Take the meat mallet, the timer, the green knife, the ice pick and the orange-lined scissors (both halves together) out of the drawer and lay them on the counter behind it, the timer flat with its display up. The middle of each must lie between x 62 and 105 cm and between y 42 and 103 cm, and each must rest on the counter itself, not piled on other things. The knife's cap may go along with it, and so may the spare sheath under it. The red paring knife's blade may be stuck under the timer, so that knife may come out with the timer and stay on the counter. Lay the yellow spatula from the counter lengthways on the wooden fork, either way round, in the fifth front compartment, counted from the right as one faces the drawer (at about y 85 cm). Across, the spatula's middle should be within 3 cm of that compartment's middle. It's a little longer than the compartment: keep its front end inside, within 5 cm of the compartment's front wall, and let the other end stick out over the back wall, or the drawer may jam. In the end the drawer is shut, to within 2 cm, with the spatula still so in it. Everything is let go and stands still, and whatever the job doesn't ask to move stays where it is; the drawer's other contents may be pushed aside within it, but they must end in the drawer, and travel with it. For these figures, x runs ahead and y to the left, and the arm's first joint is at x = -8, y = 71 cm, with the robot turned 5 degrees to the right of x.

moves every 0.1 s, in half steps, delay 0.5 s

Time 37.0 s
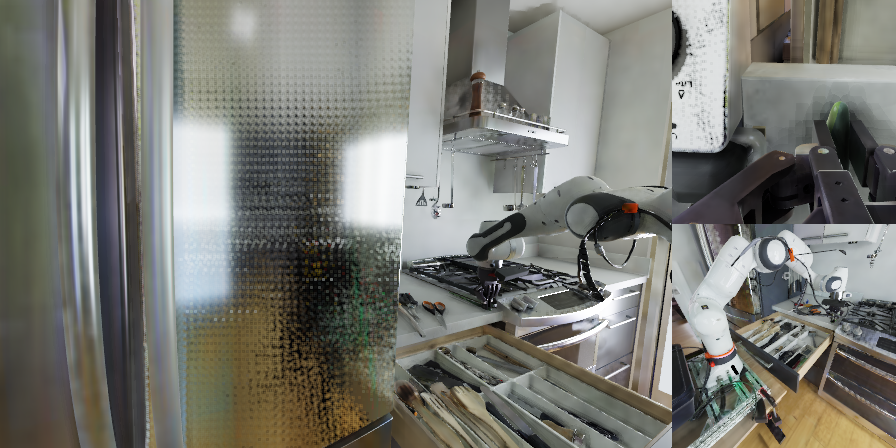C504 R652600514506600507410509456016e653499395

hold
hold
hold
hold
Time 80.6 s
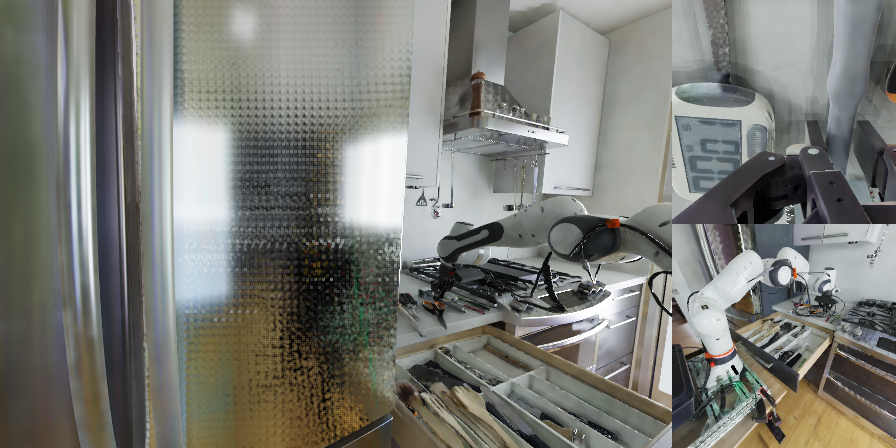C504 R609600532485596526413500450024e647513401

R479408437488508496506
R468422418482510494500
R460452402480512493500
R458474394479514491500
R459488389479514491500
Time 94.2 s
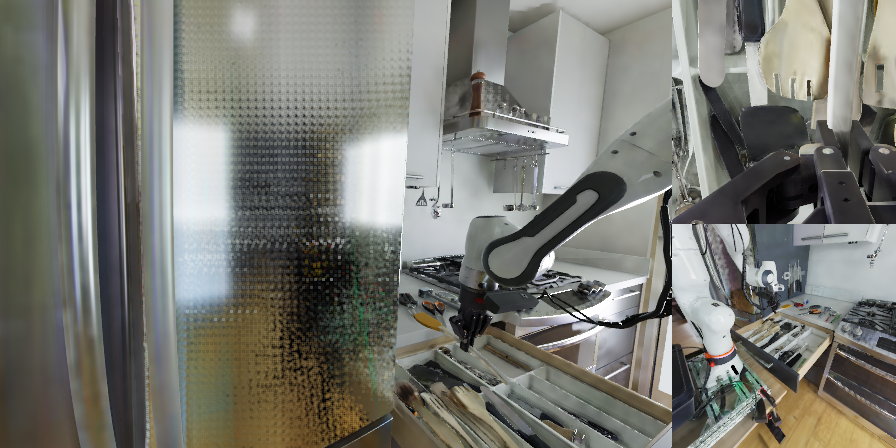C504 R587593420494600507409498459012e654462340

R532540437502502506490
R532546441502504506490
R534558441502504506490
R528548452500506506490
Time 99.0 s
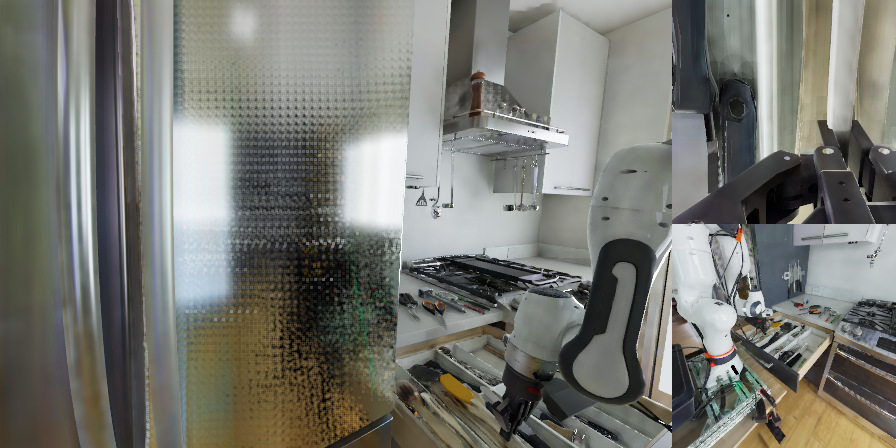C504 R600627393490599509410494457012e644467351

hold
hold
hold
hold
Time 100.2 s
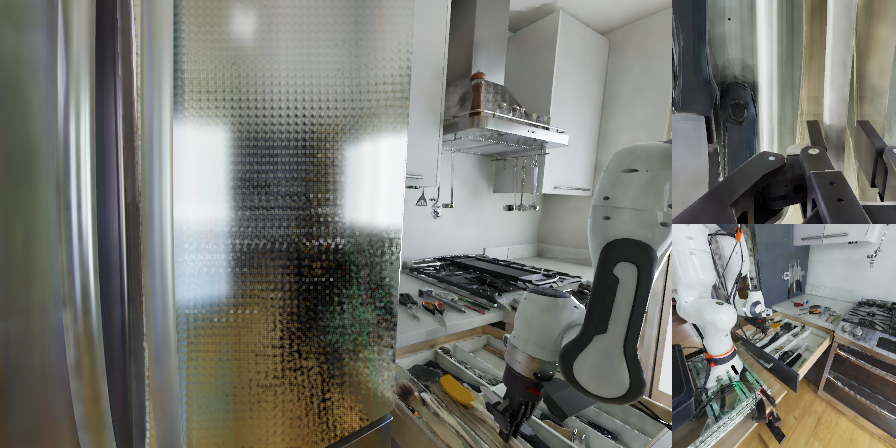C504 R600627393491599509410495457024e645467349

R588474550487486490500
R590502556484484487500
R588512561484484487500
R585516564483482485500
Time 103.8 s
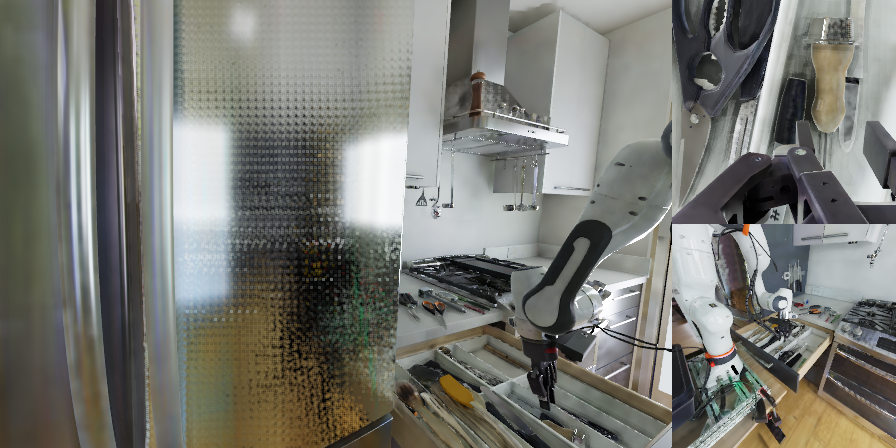C504 R640625415514598485421502439035e653468358

R498496496
R498496496
R509504481498502501500
R522512465
R530520453496504502500
R533526450
R527530461
R519536473
R512540482
R510546487
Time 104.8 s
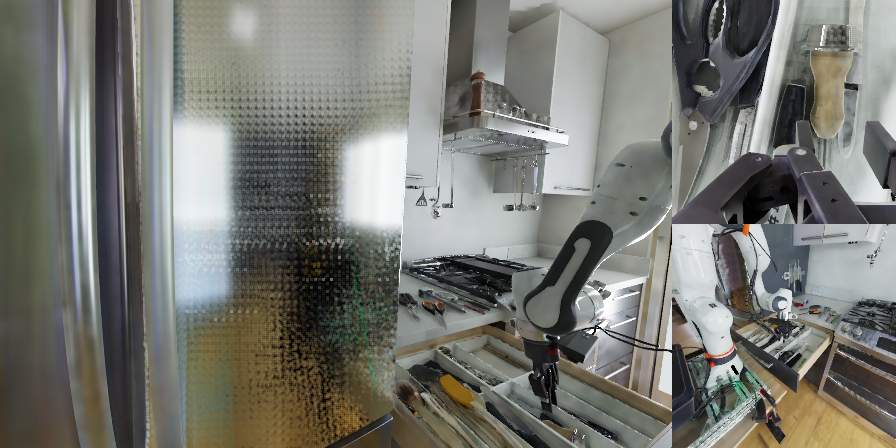C504 R641626413514598484420501440035e653468358

R511548489
R511546489
R511542489
R510540492
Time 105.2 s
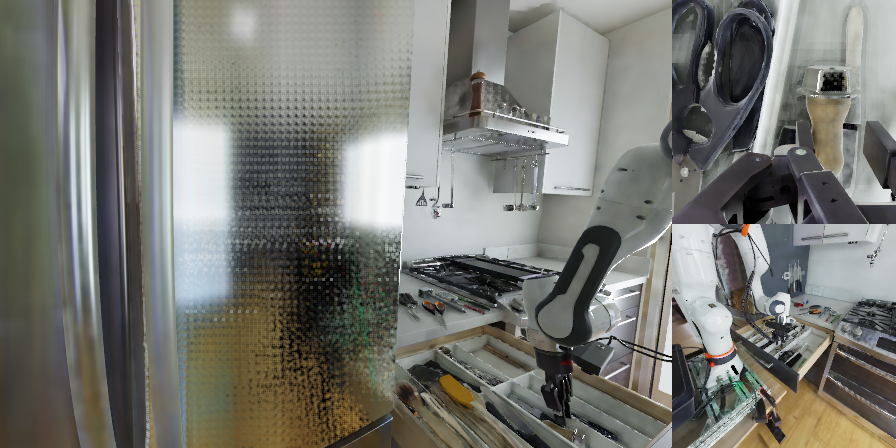C504 R644629408513598483419501441035e653468359

R507530495
R505522496
R504514498
R502510499
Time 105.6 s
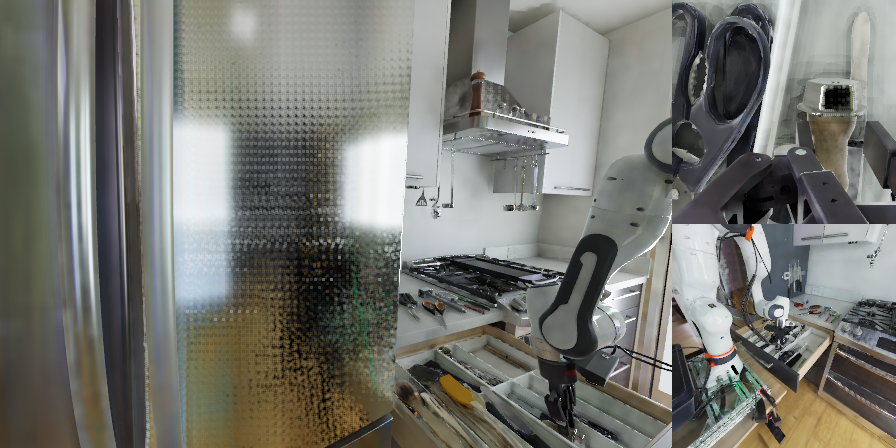C504 R646634406513598483419501441035e652470362

R502510499502498504465
R502510499502498504465
R502508499501498502469
R504508498500498500471
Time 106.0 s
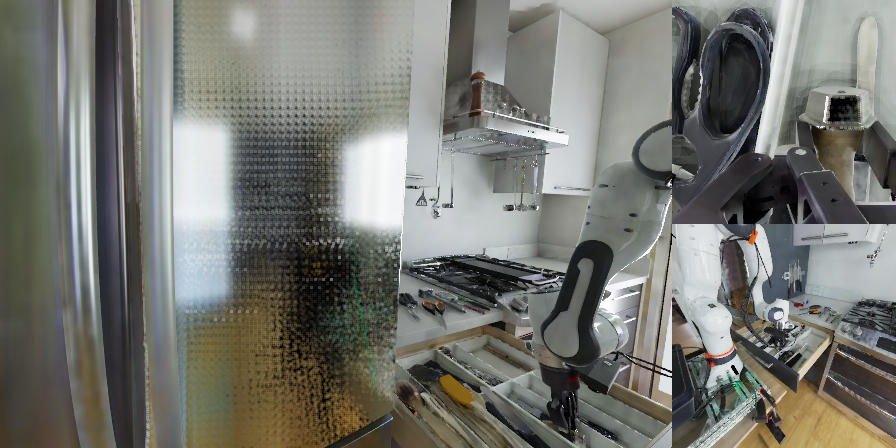C504 R646637405513598483419501441035e650471365

R504508498500498500471
R504508498500498500471
R504508498
R504508498
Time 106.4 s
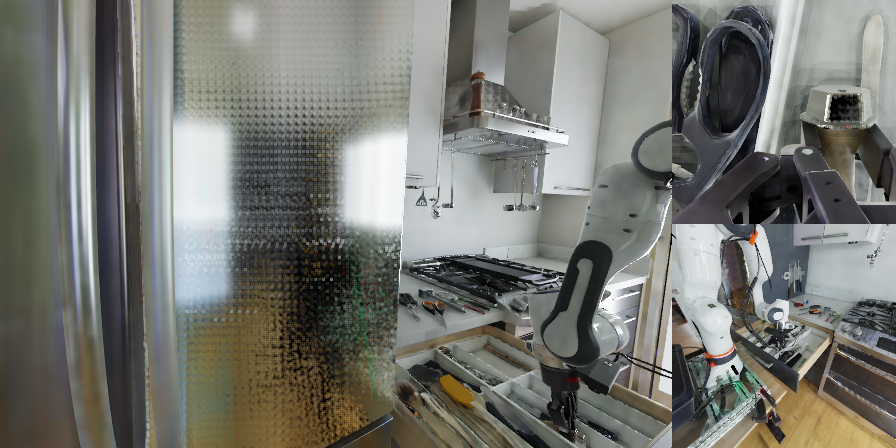C504 R646637405513598483419500441029e650472365

R504508498
R504508498
R499480503
R495452509
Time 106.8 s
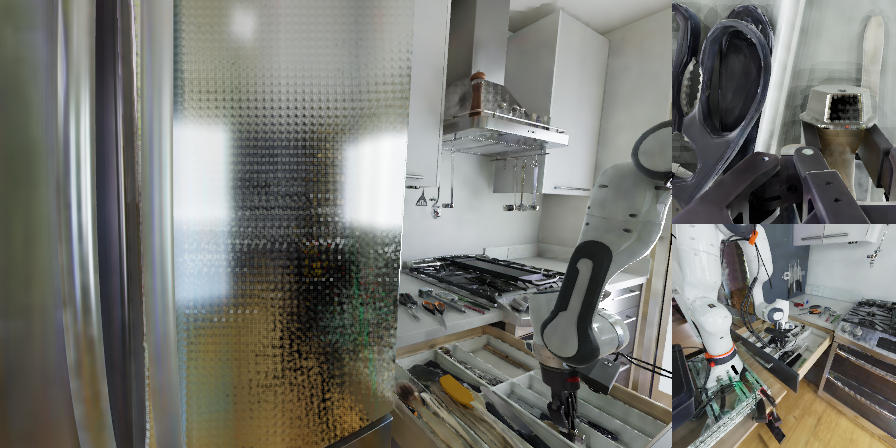C504 R646637405512598483420500440029e651471365

R492422512
R486394514
R479370513
R473358507
R461348499
R450342495
R446344490
R447348487
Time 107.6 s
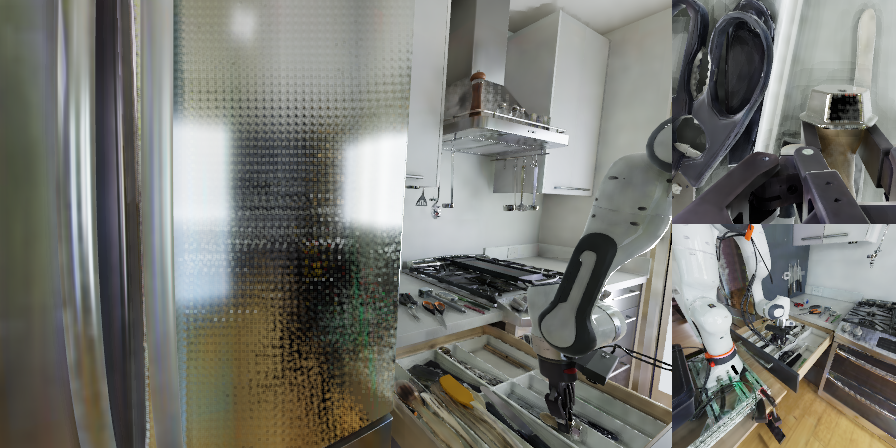C504 R645631407512598483420500441029e653469360

R464388487
R481428486
R492462486499506498490
R499480487497506497490
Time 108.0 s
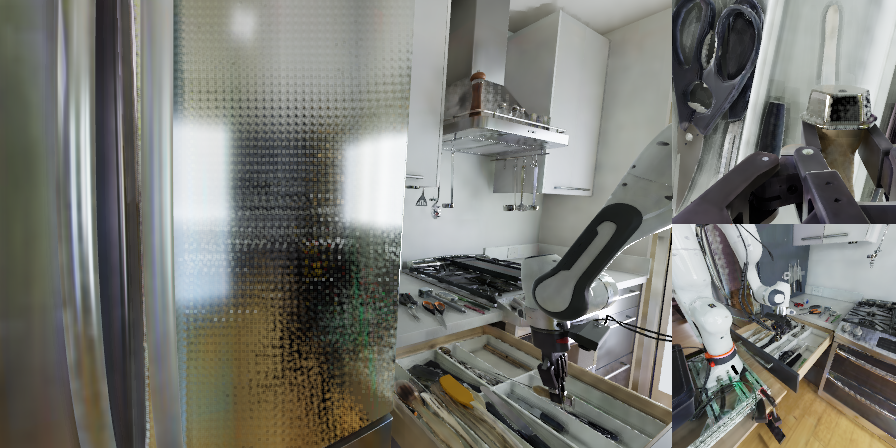C504 R639613409511598483420499439029e660463344

R499486487497506497490
R499486487497504497490
R496486491
R496486495
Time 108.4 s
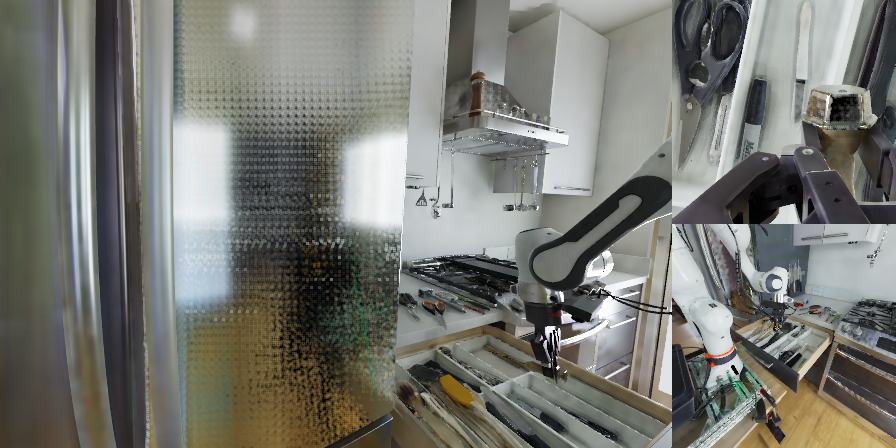C504 R634598409511598485421500439029e665461333

R498488501
R501492502
R503498503
R503502503
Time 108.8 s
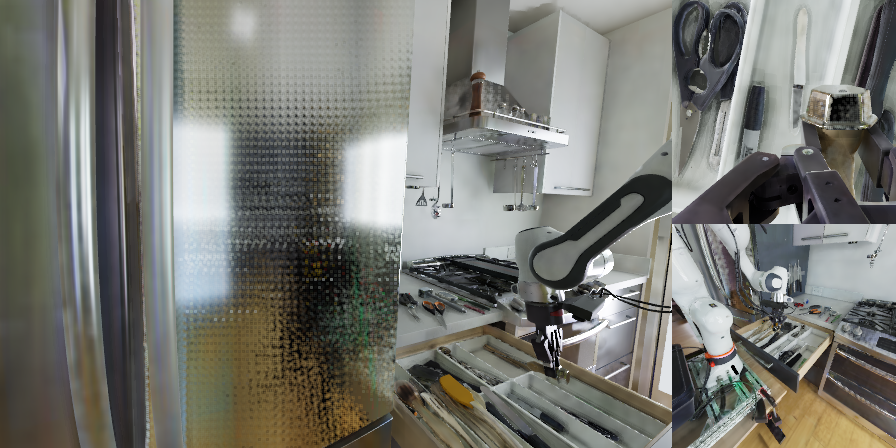C504 R634598407512598483420500440029e665461332

R503504501
R501504502
hold
hold
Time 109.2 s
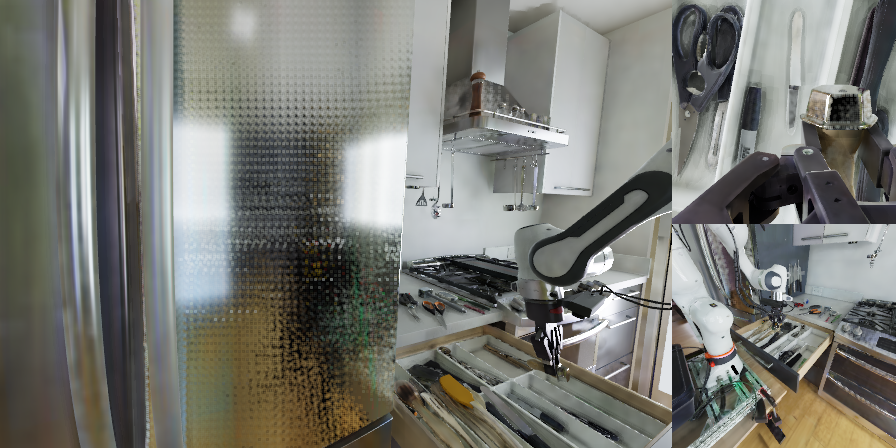C504 R633596407512598483420500440029e666461330

R501504502
R501504502
R501504502
R501504502
R482496525502506499490
R463486546503512501490
R457484552503514501490
R443480562503518501490
R438480565501520502490
R431480568501522502490
R425480570499524503490
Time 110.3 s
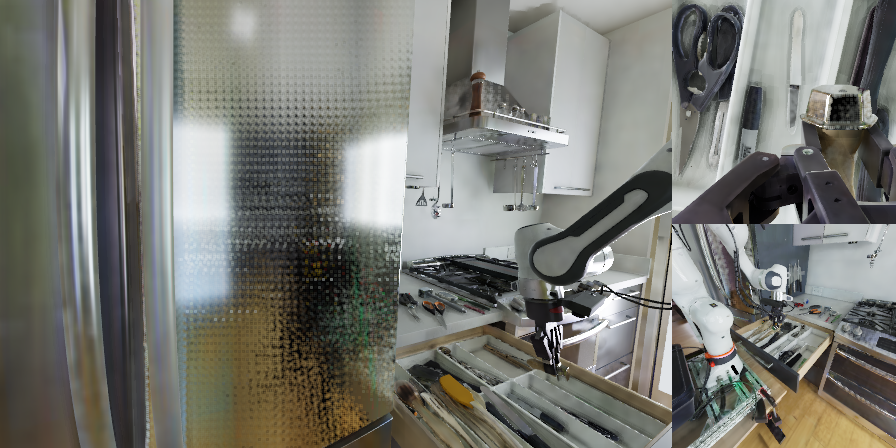C504 R633595409512598484419500441029e665461332

R423482571499524503490
R423484571499524503490
R421486571498526501490
R419488572499526503490
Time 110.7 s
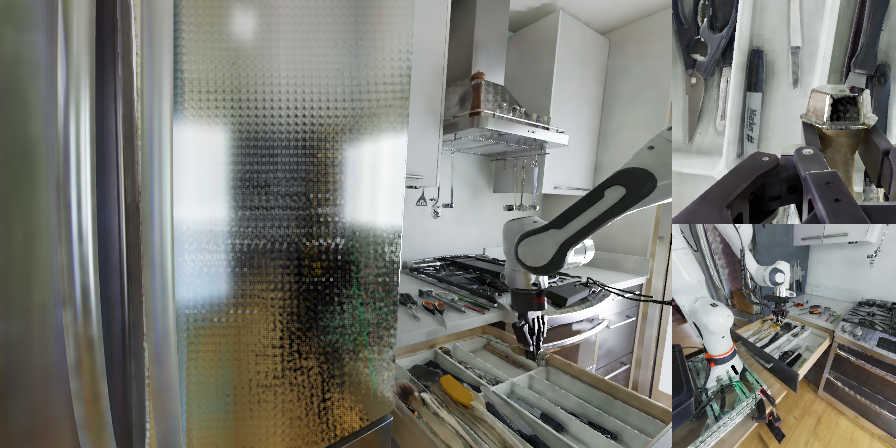C504 R627592417510599486415501447029e663461336

R419488572499526503490
R417492571498522501490
R417494571496520502490
R414496570496518502490
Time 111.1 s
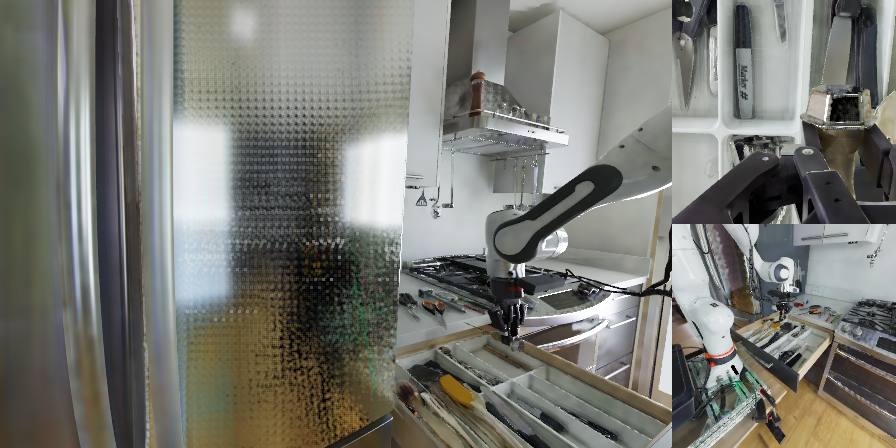C504 R618589427507599487410501456029e658462343

R413498573494516502490
R413502573494514500490
R412504571494514500490
R410508571494514500490
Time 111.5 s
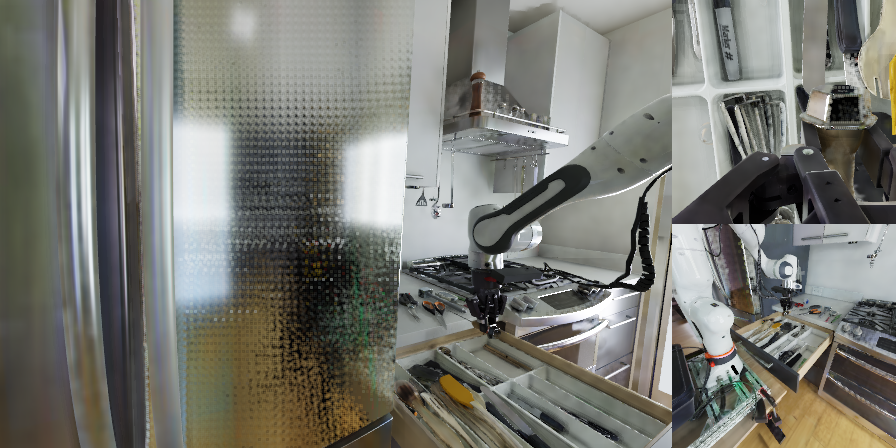C504 R608586438505599488406501465029e653465350

R409510572494514500490
R410510570492514501490
R409512572493514503490
R407514573493514503490
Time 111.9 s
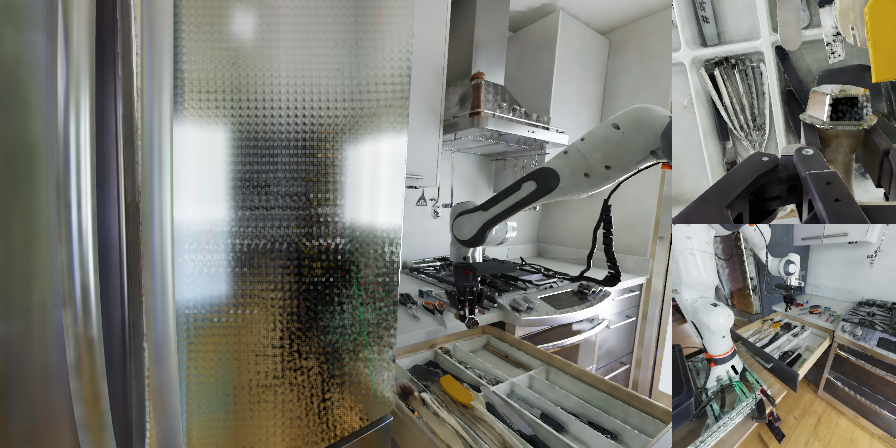C504 R598584448505599488404501471029e647469359

R409514572493514503490
R409522572493516503490
R410528570493516503490
R416530565494514502490
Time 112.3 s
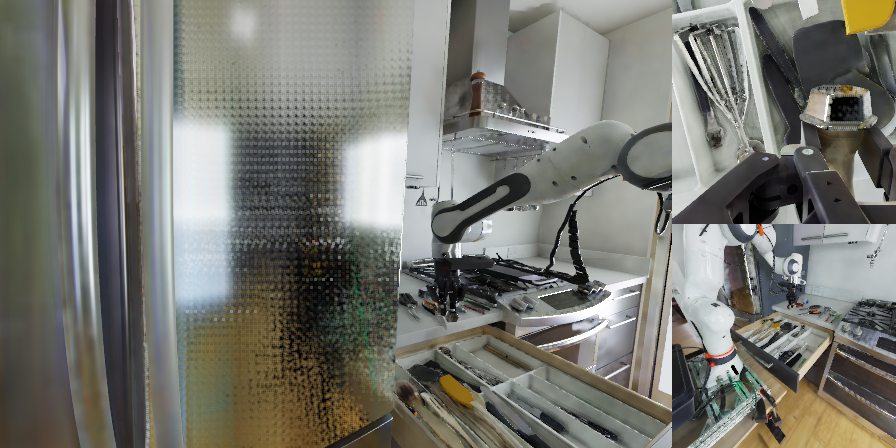C504 R586584458505599487403501477029e640478369

R430542550494512502490
R444548538494508502490
R457550526495506504490
R468540517495506504490
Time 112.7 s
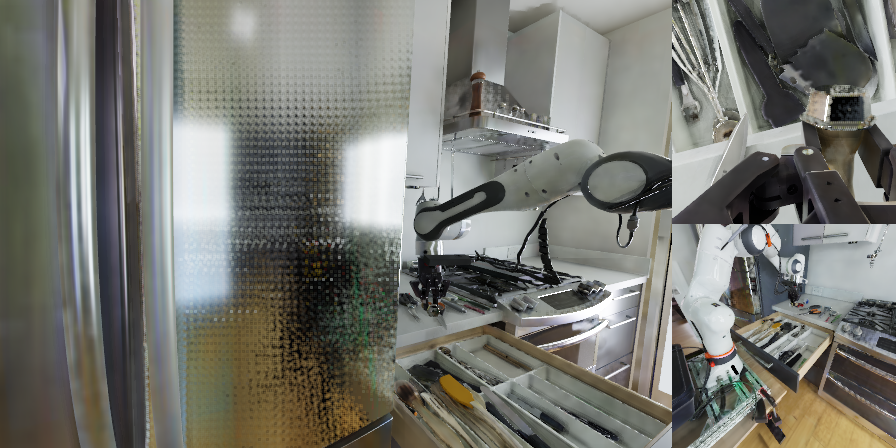C504 R577585467504599485402501482029e634486377

R476534510495506504490
R480528504495506504490
R482526499495504504490
R483526496495504504490
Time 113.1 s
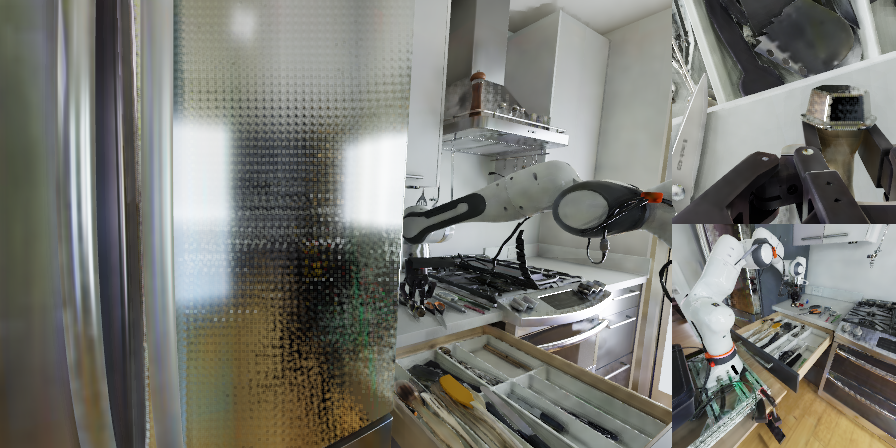C504 R569591475505599485401502485029e628498384

R485526495495504504490
R486526497496504506490
R484526498496504506490
R485520500496504506490
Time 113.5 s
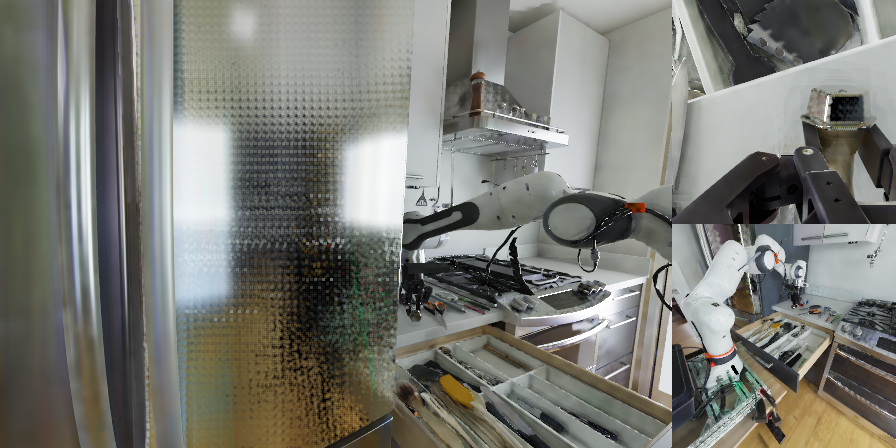C504 R568595476505599485401503486029e627502387

R483516501497504508490
R483512501499504507490
R483510501499504507490
R483510501499504507490
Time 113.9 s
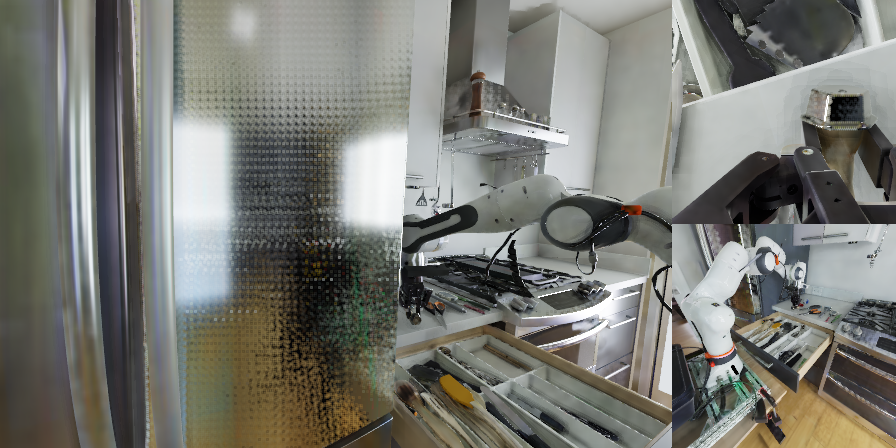C504 R568597476505599484401503485029e626503387

R483510501499504507490
R486510502499504507490
R491508504500504504490
R497506503
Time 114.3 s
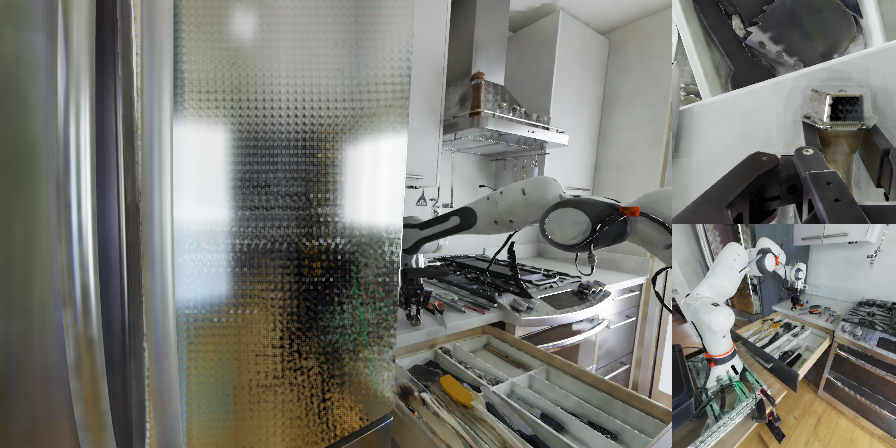C504 R568598476506598484401503485029e626504387

R499506503
R500506500
R500506500
R500506500
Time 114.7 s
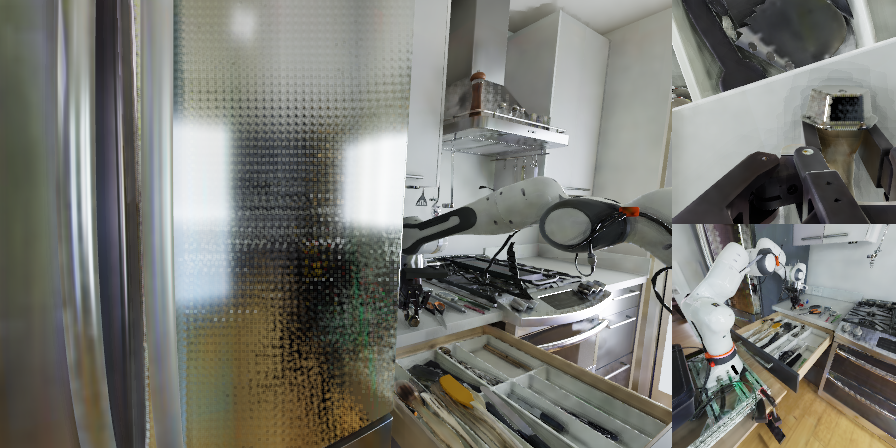C504 R566598475503598483401501487029e626504388

R500506500
R500506500
R500506500
R500506500
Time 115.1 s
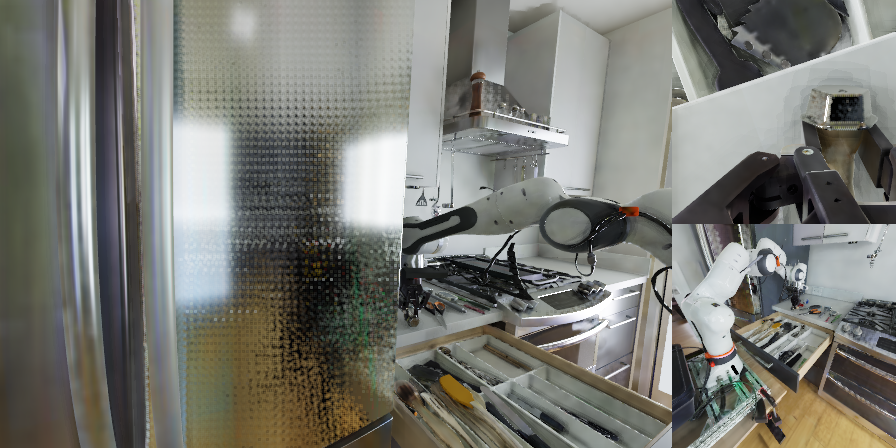C504 R566598476502598483401500488029e627504388

R500506500
R500506500
R500506500500500500514
R500506500500500500511
R500506500500500500511
hold
R501488497
R502478499
R501478497
R505482496
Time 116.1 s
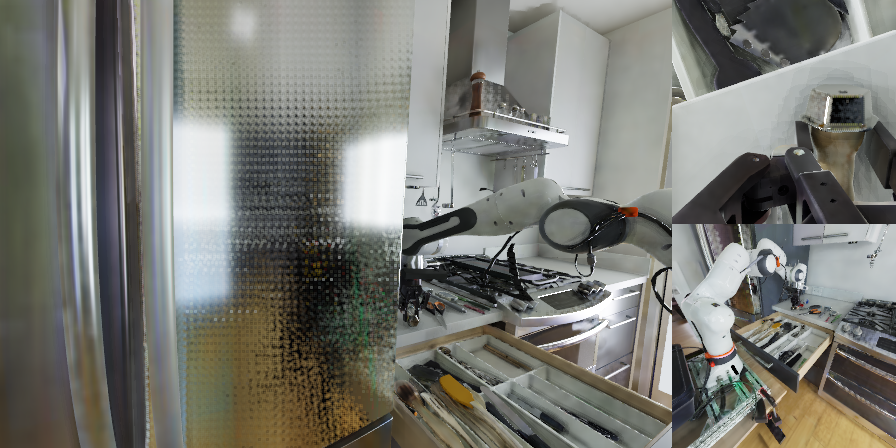C504 R566600476502599483401500488039e626505388

R505488491
R507492491
R507496491
R506460493
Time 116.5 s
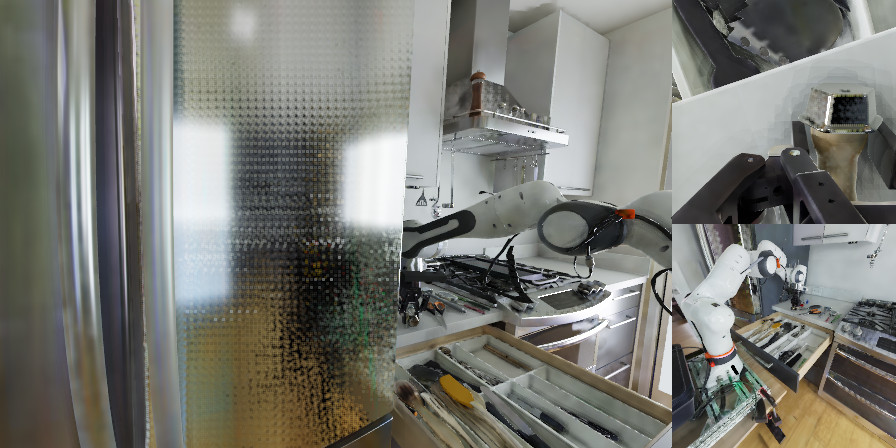C504 R565601477502599483401500488041e626506389

R506422498
R536402494499498503460
R570400491500498506460
R595436483500496506464
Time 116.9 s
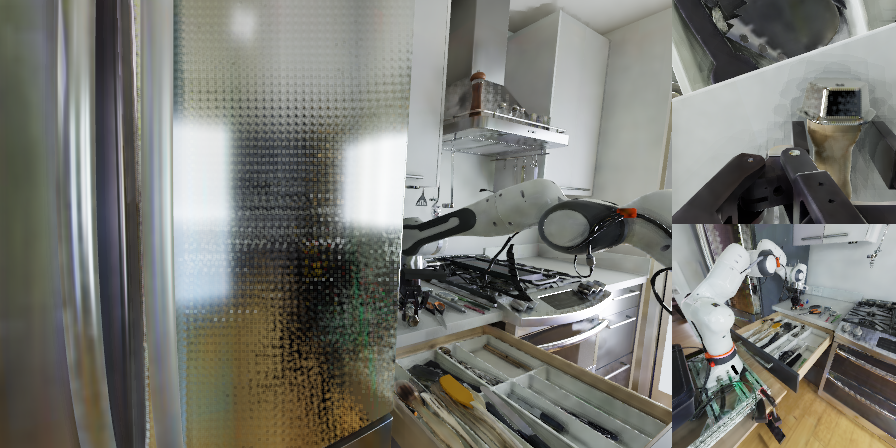C504 R565599477501599484401499488041e626505388

R609472470499494509474
R608500464499494509484
R580514467501494508495
R576518469504494509500
